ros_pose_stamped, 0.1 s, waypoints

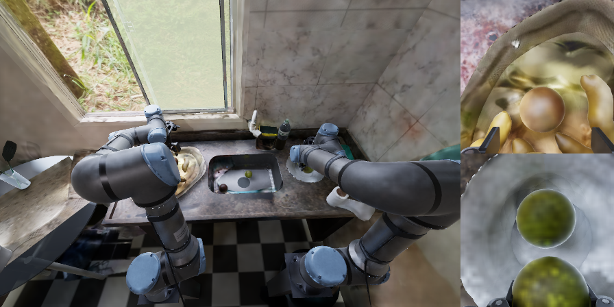R 492 -441 188, 1 0 -100, -2 -100 0, 62. L 597 350 236, 0 0 -100, -26 -97 0, 88. Camera -100 15 1060, 64 -2 -77, -3 -100 -1
right_pose: {position: {x: 0.4923, y: -0.4407, z: 0.1879}, orientation: {x: 1.000, y: -0.009, z: 0.003, w: 0.002}}
right_gripper: {position: 0.0620}
left_pose: {position: {x: 0.5967, y: 0.3497, z: 0.2364}, orientation: {x: -0.992, y: 0.129, z: 0.000, w: 0.000}}
left_gripper: {position: 0.0876}

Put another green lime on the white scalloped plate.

right_pose: {position: {x: 0.4969, y: -0.4638, z: 0.1772}, orientation: {x: 1.000, y: -0.005, z: 0.001, w: 0.003}}
right_gripper: {position: 0.0214}
left_pose: {position: {x: 0.5971, y: 0.3498, z: 0.2370}, orientation: {x: -0.991, y: 0.132, z: -0.002, w: 0.000}}
